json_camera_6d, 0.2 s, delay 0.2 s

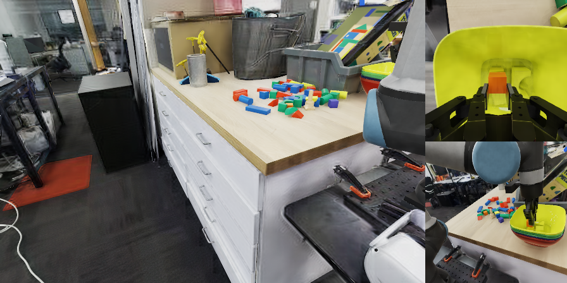R 658 -240 760, 6 88 48, -39 -42 82, 23. Camera 303, -6 -88 -47
{"arm": {"position": [0.658, -0.240, 0.760], "rotation": [-0.921, 0.237, -0.311, -0.385, -0.419, 0.822], "gripper": 0.023}}

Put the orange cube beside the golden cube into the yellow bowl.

{"arm": {"position": [0.659, -0.233, 0.762], "rotation": [-0.922, 0.233, -0.311, -0.383, -0.417, 0.825], "gripper": 0.004}}
